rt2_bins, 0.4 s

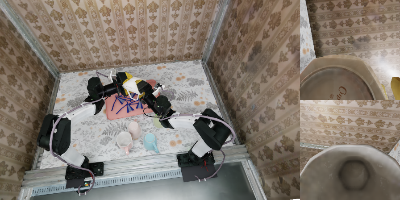R 339 -25 272, 82 56 16, 18 1 -98, 81. L 360 9 281, 30 -95 3, -9 0 100, 93. Camera -192 -49 961, 54 -4 -84, -10 -100 -2

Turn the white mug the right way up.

0 131 120 127 123 129 128 145 122 148 125 130 129 129 0
